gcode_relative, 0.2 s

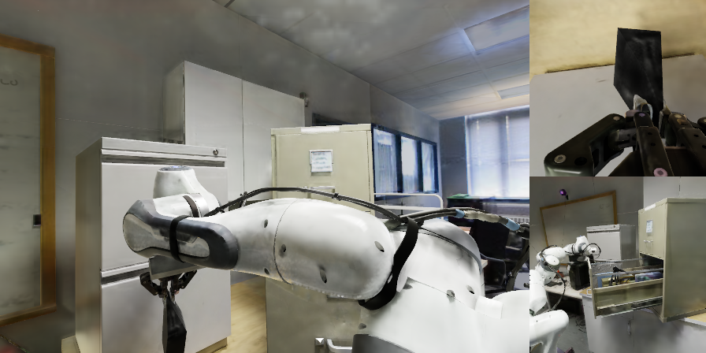R 727 323 259, 36 -5 -93, 8 100 -2, 13. Camera 46 515 552, 80 -60 3, -60 -80 -3

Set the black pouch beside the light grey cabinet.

G91 G1 X1.2 Y1.1 Z-26.6 A0.1 B2.2 C0.0 S0.0
